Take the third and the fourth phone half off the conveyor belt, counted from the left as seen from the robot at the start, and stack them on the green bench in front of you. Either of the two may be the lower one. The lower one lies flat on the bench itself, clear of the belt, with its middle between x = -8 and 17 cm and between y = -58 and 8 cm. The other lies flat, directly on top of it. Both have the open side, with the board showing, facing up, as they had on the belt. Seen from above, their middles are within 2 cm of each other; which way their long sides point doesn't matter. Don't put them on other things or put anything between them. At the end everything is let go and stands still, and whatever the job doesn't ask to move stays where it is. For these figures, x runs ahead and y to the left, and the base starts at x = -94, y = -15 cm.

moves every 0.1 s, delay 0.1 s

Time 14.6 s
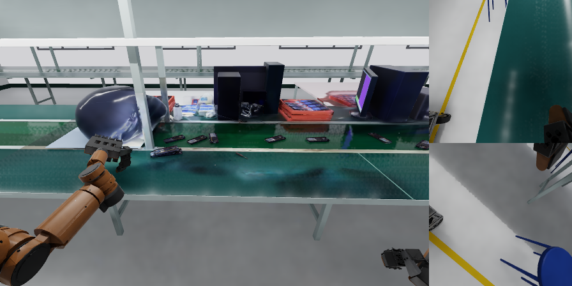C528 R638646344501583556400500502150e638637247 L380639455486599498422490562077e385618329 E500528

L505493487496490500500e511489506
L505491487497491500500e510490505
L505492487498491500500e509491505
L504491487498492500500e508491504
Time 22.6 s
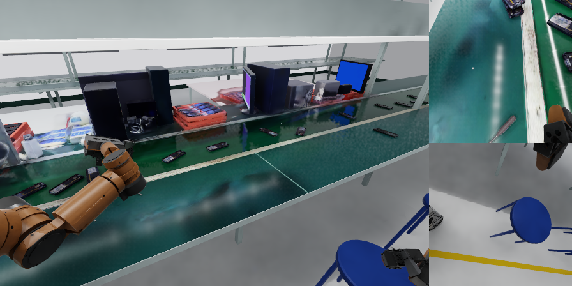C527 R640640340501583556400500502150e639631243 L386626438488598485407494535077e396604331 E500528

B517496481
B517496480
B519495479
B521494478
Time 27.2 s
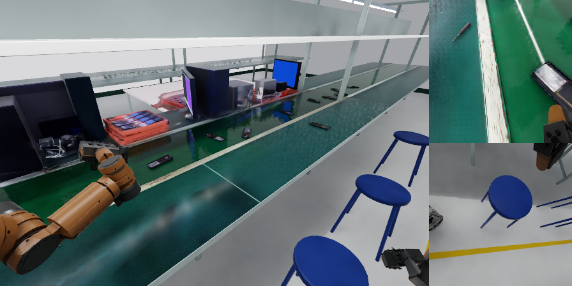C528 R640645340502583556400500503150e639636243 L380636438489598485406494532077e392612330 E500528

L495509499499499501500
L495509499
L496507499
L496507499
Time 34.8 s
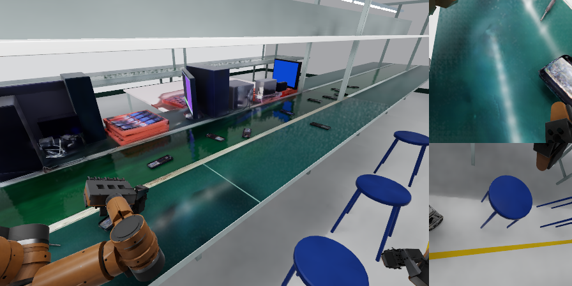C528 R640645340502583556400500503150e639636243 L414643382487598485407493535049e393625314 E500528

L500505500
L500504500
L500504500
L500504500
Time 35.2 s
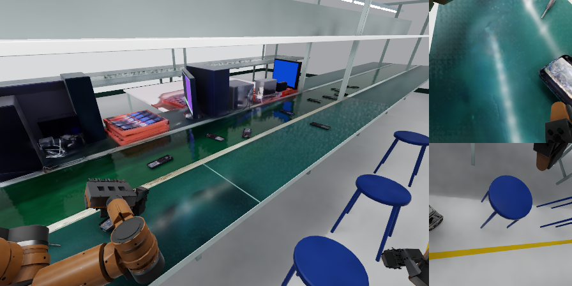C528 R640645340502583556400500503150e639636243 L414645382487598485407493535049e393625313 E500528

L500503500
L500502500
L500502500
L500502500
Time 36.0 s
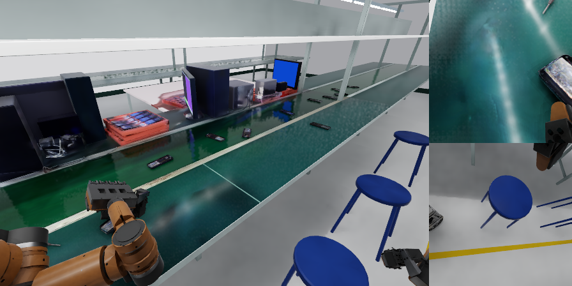C528 R640645340502583556400500503150e639636243 L414647382487598485407493535049e393626312 E500528

L500502500
L500502500
L500502500
L500502499
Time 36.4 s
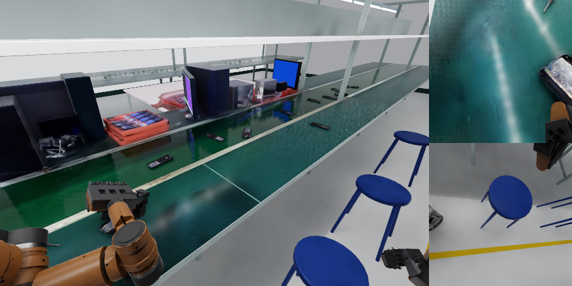C528 R640645340502583556400500503150e639636243 L414648382487598485407493535049e392626312 E500528

L500502499
hold
hold
hold
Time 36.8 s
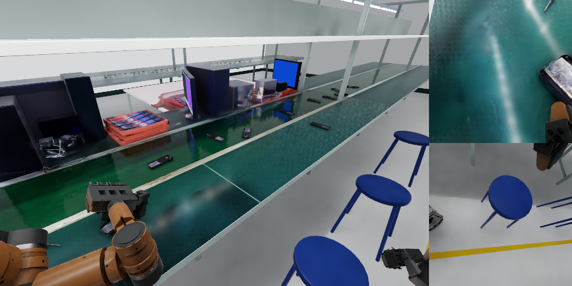C528 R640645340502583556400500503150e639636243 L414648382487598485407493535049e392626312 E500528

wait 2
L500501500500500499529
L500501500500500499529
L500500500500500500509
hold
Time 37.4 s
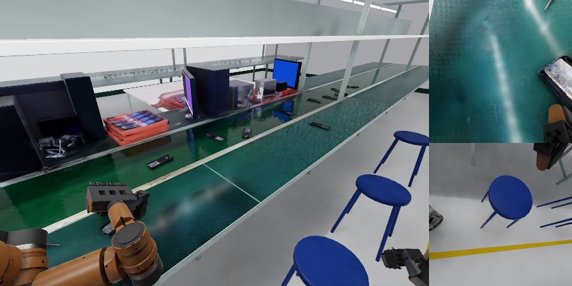C528 R640645340502583556400500503150e639636243 L414648382488598485407494535078e392626312 E500528

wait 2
L500494500
L500488500
L500486501
L500486501
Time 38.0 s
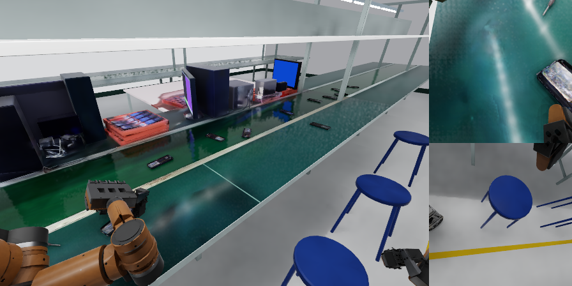C528 R640645340502583556400500503150e639636243 L414645382488598485407494536077e393626313 E500528

L501486501
L501487500
L500493500
hold
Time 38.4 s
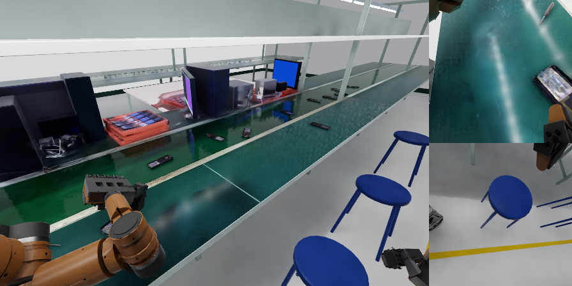C528 R640645340502583556400500503150e639636243 L414640382488598485407494535077e394624315 E500528

hold
hold
L494501503500498500500e498500501
L477502510500492501500e495498505
L455504517500485502500e490497509
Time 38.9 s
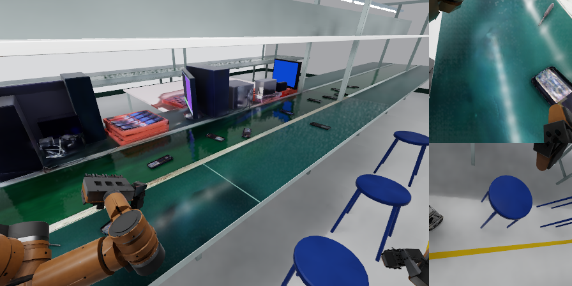C528 R640645340502583556400500503150e639636243 L411640383488598485406494532077e393623316 E500528

L435504521500478503500e486495512
L416503521501472504500e483493516
L402501516501468503500e479491518
L394499506501465502500e476489519
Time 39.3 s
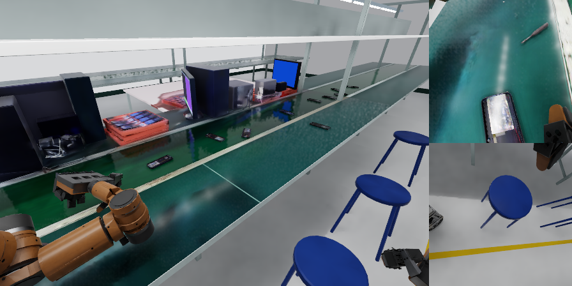C528 R640645340502583556400500503150e639636243 L380642392490598481401489497077e387621321 E500528

L393497496502464502500e475486520
L397495486502464501500e474485519
L407494477503466499500e474484517
L417494471503469498500e474484515
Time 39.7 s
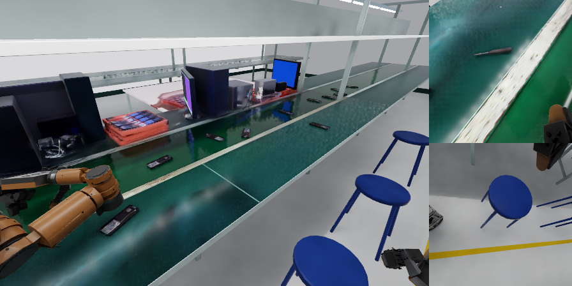C528 R640645340502583556400500503150e639636243 L335640389499598481417489446077e376615330 E500528

L432496469503473498500e477484513
L449497472503477498500e482486511
L465498478502483498500e487488508
L481499487501491498500e492493504
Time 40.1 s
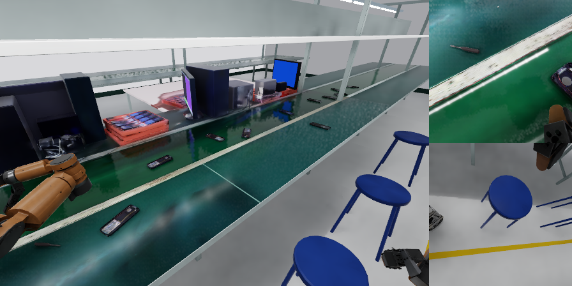C528 R640645340502583556400500503150e639636243 L309639377508599487443494418078e368609335 E500528

L493500495500497499500e496498501
hold
hold
hold
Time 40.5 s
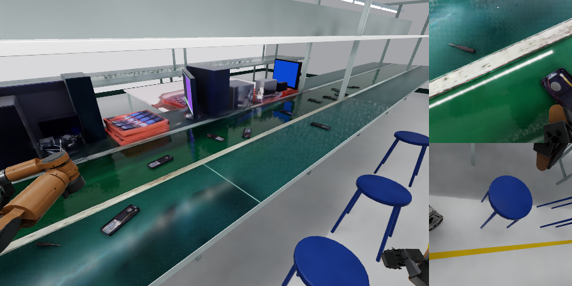C528 R640645340502583556400500503150e639636243 L306639374510599488447495415078e366608336 E500528

hold
L500503497500500500495
L499507495500499500495
L499508495
L500505497
L499506498
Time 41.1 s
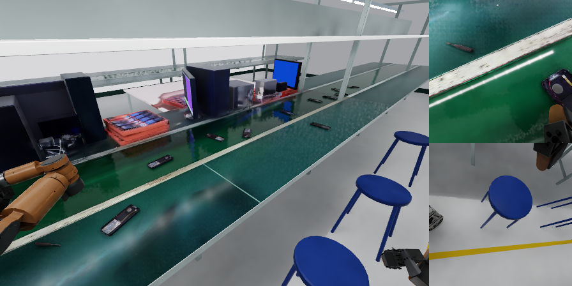C528 R640645340502583556400500503150e639636243 L305641373510599488448495415072e366609335 E500528

L499507498
L500507498
L500506498
L500505498
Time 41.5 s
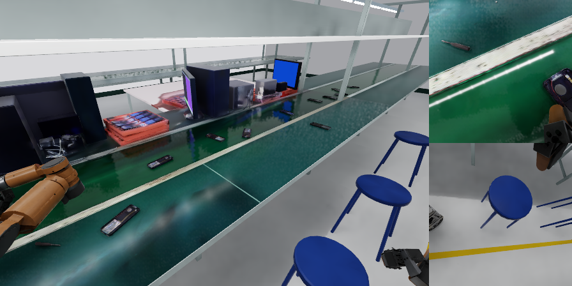C528 R640645340502583556400500503150e639636243 L305644372510599488448495415072e365610334 E500528

L500505499
L500503500
L500503500
L500503500
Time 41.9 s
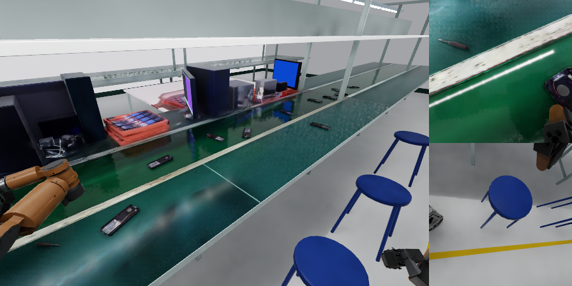C528 R640645340502583556400500503150e639636243 L305645372510599488448495415072e366611333 E500528

L500503500
L500504500
L500503499
L500503499
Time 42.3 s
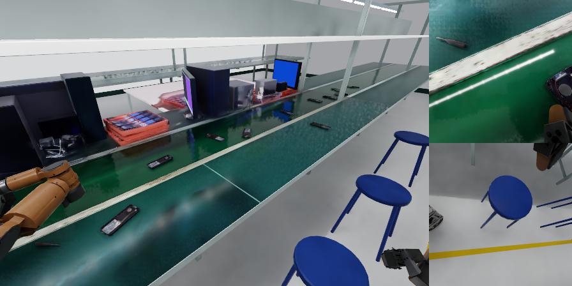C528 R640645340502583556400500503150e639636243 L305647372510599488448495415072e366611333 E500528

L500503500
L500502500
L500502500
L500502500
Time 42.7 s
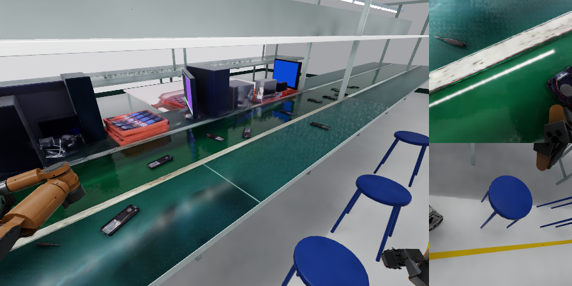C528 R640645340502583556400500503150e639636243 L305648372510599488448495415072e366611333 E500528

L501502500
L501503500
L500503500
L500502500
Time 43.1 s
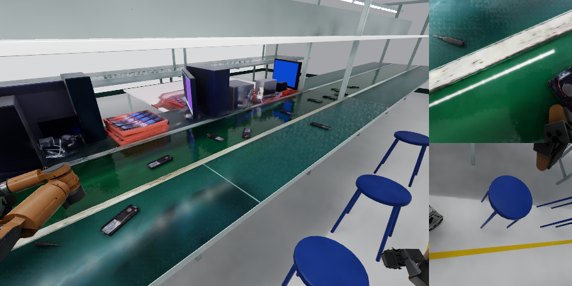C528 R640645340502583556400500503150e639636243 L305648372510599488448495415072e366612333 E500528

L500502500
L500503500
hold
hold
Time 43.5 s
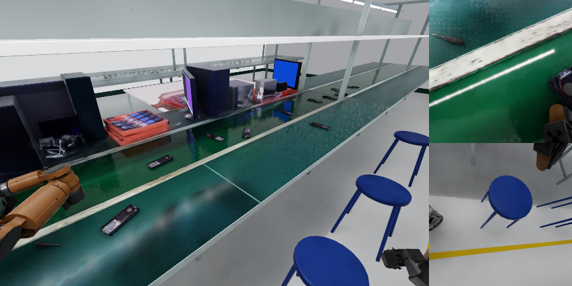C528 R640645340502583556400500503150e639636243 L305649372510599488448495415072e367612333 E500528

hold
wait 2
L500500500500499500477
L500501500500499500477
hold
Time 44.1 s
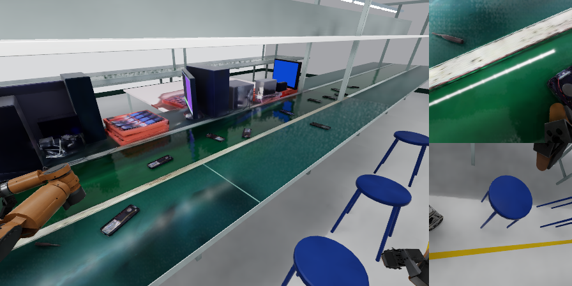C528 R640645340502583556400500503150e639636243 L305649372510599488449495414050e367611333 E500528

hold
hold
hold
L500494500
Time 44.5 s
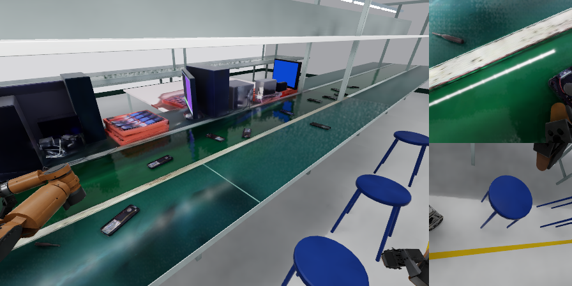C528 R640645340502583556400500503150e639636243 L305650372510599488449495414050e367611333 E500528

L500488500
L500486500
L500486500
L499486501
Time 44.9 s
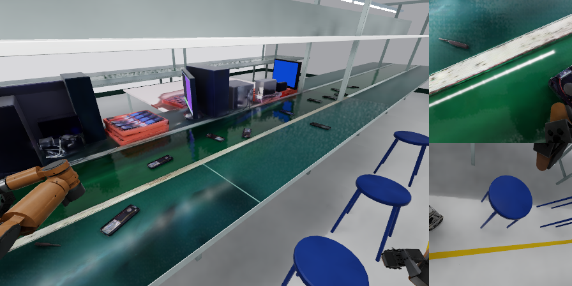C528 R640645340502583556400500503150e639636243 L305645372511599488449495414050e366611333 E500528

L499486501
L500488500
L500494500
hold
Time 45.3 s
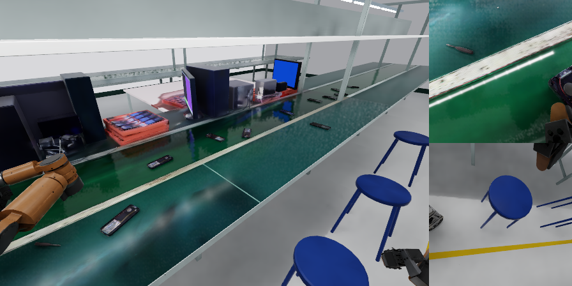C528 R640645340502583556400500503150e639636243 L305640372510599488449495414050e365610334 E500528

hold
hold
L504500504499503500500e502502499
L518500513498509501500e508506496
L538501523498517503500e515512492
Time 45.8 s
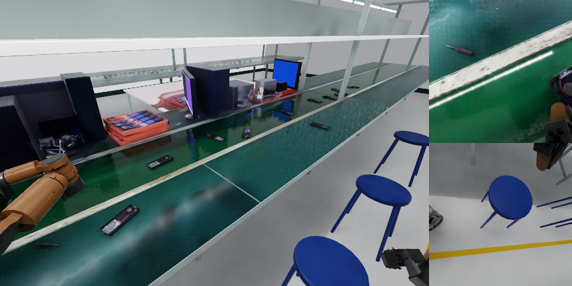C528 R640645340502583556400500503150e639636243 L307640373510599486445494416050e366610333 E500528

L558502530498525504500e521517487
L579504532497532503500e525520483
L598505528497537501500e528519480
L611504519499539500500e530518478
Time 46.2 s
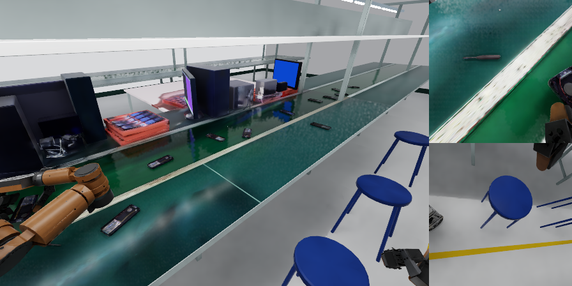C528 R640645340502583556400500503150e639636243 L336640386498598481417488446050e375617328 E500528

L615502507500539499500e529516478
L613500494499537497500e527512479
L605497484500534496500e525509481
L590494479501530495500e520507483
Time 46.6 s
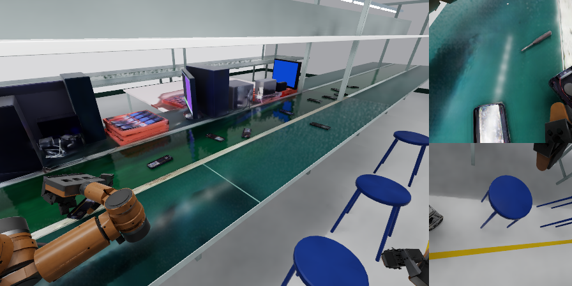C528 R640645340502583556400500503150e639636243 L385641386490598484400490501050e387623319 E500528

L565494479500522496500e514505487
L538496486500513498500e509503492
L513499495500504499500e503501497
L502500499
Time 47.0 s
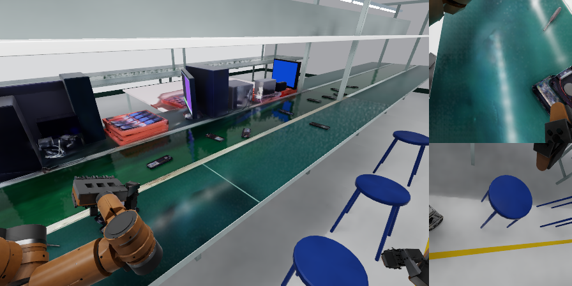C528 R640645340502583556400500503150e639636243 L409638379490599487404495528050e393625314 E500528

hold
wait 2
L503502498
L505504497
L505505497
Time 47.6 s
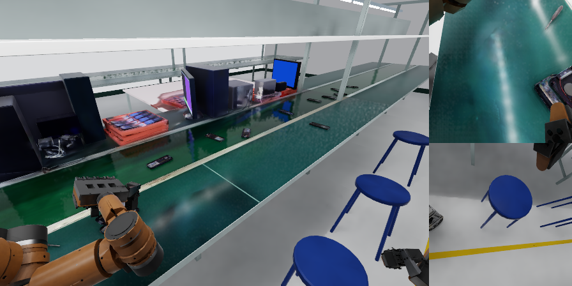C528 R640645340502583556400500503150e639636243 L410639379491599487404495528050e393625313 E500528

L504505497
L502503498
L501503499
L502504499e503504493
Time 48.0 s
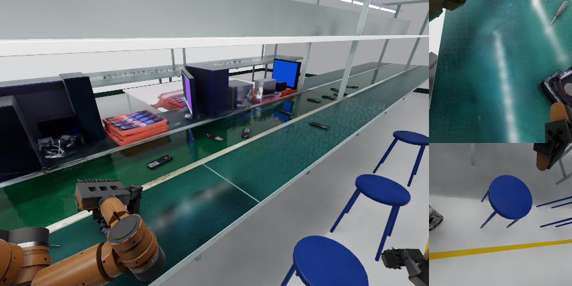C528 R640645340502583556400500503150e639636243 L411641378491599486404495528050e394626312 E500528

L502504498e503505492
L501505498
L501504499
L501503499
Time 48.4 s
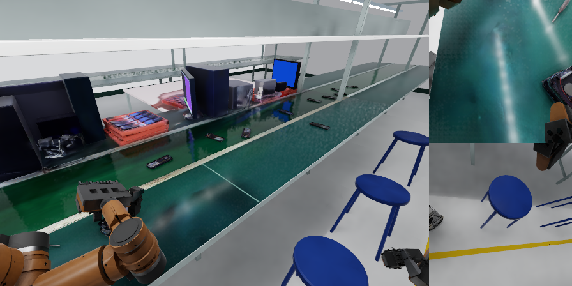C528 R640645340502583556400500503150e639636243 L412642377491599487404495528050e395627310 E500528

L501502499
L500502500
L500503500
L500503500
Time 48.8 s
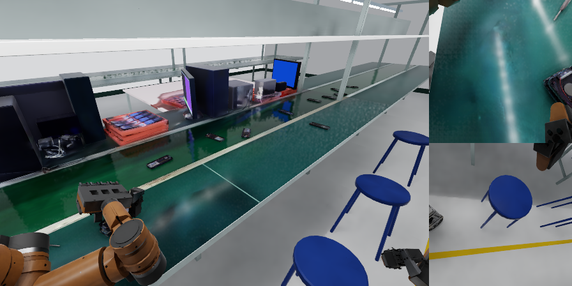C528 R640645340502583556400500503150e639636243 L412643377491599487404495528050e395627310 E500528

L500503500
L500503500
L500502500
hold
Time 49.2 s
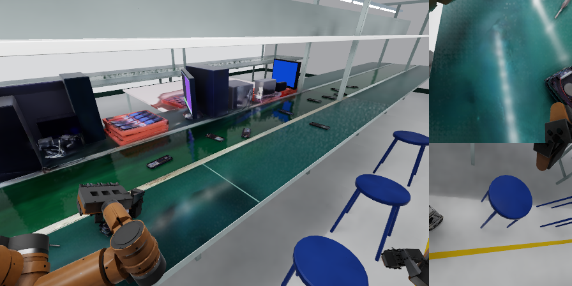C528 R640645340502583556400500503150e639636243 L412644377491599487404495528050e395627309 E500528

L500502500
L500503500
L500503500
L500502500
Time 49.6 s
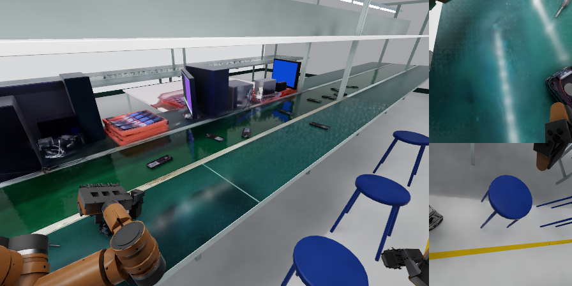C528 R640645340502583556400500503150e639636243 L412645377491599487404495528050e395628309 E500528

L500502499
L500503499
hold
hold
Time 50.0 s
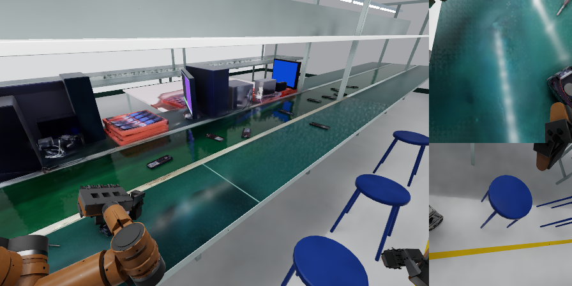C528 R640645340502583556400500503150e639636243 L412646377491599486404495528050e395628309 E500528

hold
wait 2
L500500500500500500529
L500500500500500500529
L500500500500500500509
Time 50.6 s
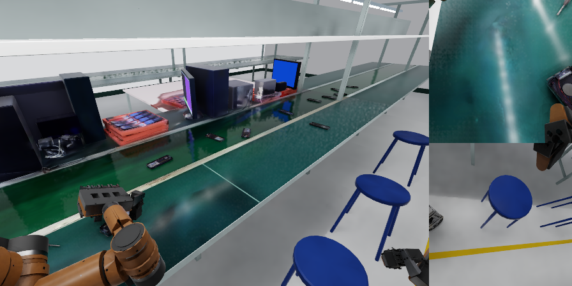C528 R640645340502583556400500503150e639636243 L412646377491599486404495528069e395628309 E500528

hold
hold
hold
L500494500
L500488500
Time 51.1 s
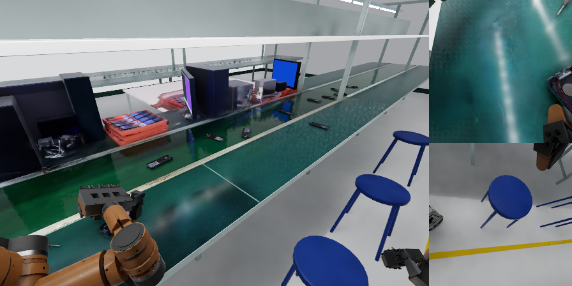C528 R640645340502583556400500503150e639636243 L412646377491599486404495528078e395628309 E500528

L500486501
L500486501
L501491501
L501490501
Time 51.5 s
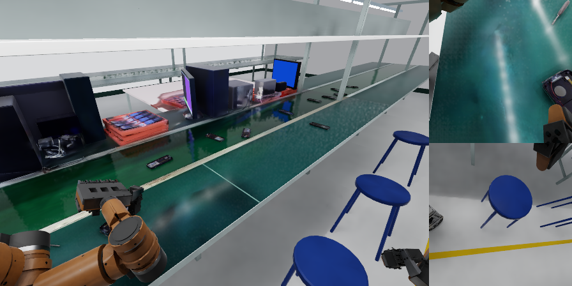C528 R640645340502583556400500503150e639636243 L412640377491599486404495528078e396626311 E500528

L500487500
L500486500
L500486500
L500491501
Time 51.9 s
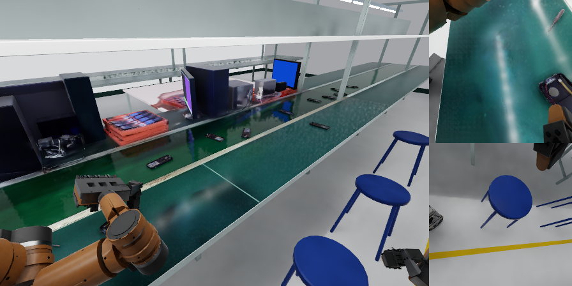C528 R640645340502583556400500503150e639636243 L412635377491599486404495528078e397625313 E500528

L500497501
Le502502496
Le502503496
hold
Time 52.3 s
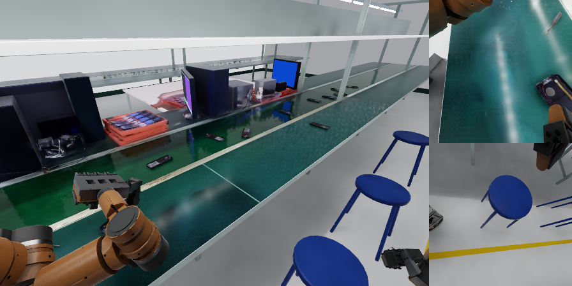C528 R640645340502583556400500503150e639636243 L412633377491599487404495528078e398624313 E500528

hold
hold
hold
hold
hold
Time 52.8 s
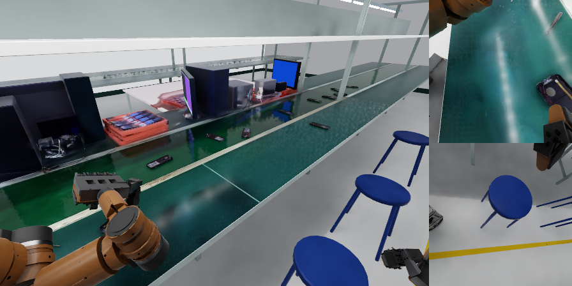C528 R640645340502583556400500503150e639636243 L412634377491599487404495528078e398624313 E500528

hold
hold
hold
hold
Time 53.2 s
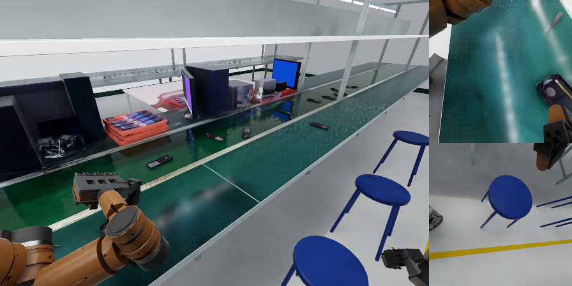C528 R640645340502583556400500503150e639636243 L412634377491599486404495528078e398624312 E500528

hold
hold
hold
hold
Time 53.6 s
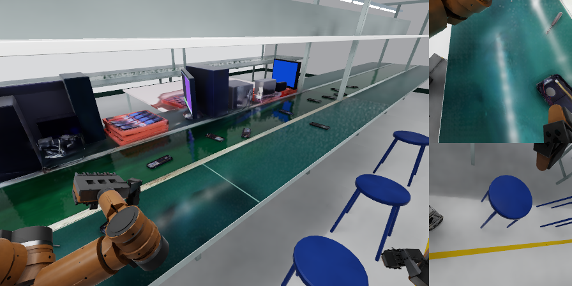C528 R640645340502583556400500503150e639636243 L412634377491599486404495528078e398624312 E500528

hold
hold
hold
hold
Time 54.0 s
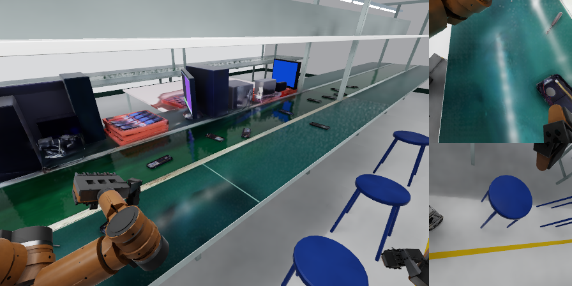C528 R640645340502583556400500503150e639636243 L412634377491599486404495528078e398624312 E500528

done
